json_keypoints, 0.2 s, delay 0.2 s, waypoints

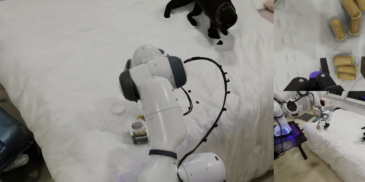R 628 -238 41, -3 0 -100, 100 -2 -3, 43. Camera -607 420 1454, 67 -31 -68, -42 -91 0
{"arm": {"points": [631.6, -238.2, 160.6, 597.0, -237.1, 41.4, 659.6, -238.3, 39.7]}}

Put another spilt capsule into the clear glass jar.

{"arm": {"points": [635.3, -235.9, 154.1, 604.0, -234.2, 34.1, 666.3, -236.4, 34.0]}}
